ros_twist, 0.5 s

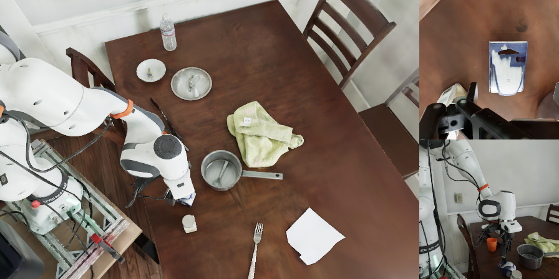R 282 -339 109, 0 0 -100, 95 32 0, 88. Camera 109 -629 1123, 34 30 -89, 64 -76 0

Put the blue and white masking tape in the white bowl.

twist: {linear: {x: 0.000, y: -0.001, z: -0.005}, angular: {x: 0.00, y: 0.00, z: 0.00}}
gripper: {position: 0.089}
